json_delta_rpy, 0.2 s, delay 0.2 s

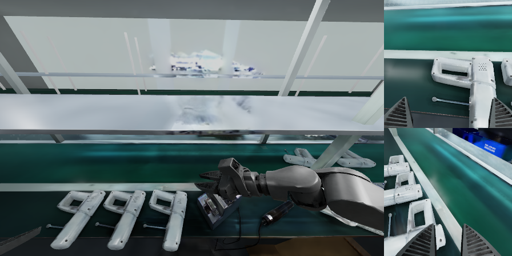R 341 -19 216, 43 69 -58, 87 -48 6, 39. L 178 619 170, 69 15 -70, 12 -99 -10, 118. Base. Camera 44 25 665, 86 -1 -51, -1 -100 1

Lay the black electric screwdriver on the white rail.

{"right": {"position": {"x": -8.1, "y": -54.8, "z": -5.3}, "rotation": {"roll": -4.1, "pitch": -0.4, "yaw": 3.8}, "grip": 0.34}, "left": {"grip": 1.00}}
